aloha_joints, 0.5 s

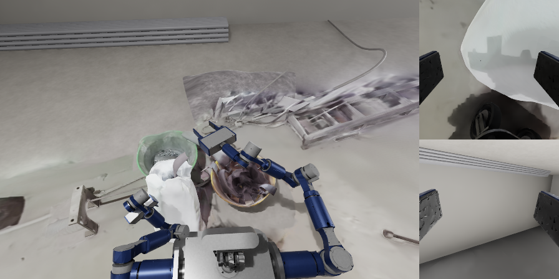R joints 0 91 37 -82 29 66 -138, 586 66 809, 84 51 -18, -52 85 -1, 86. L joints -118 -117 89 -142 49 144 -3, 327 393 412, 28 -1 -96, 63 -75 20, 86. Camera -89 51 1510, 65 -2 -76, -5 -100 -2
[-2.067, -2.047, 1.550, -2.480, 0.855, 2.516, -0.054, 1.00, 0.007, 1.586, 0.640, -1.433, 0.509, 1.156, -2.408, 1.00]

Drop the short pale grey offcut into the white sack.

done
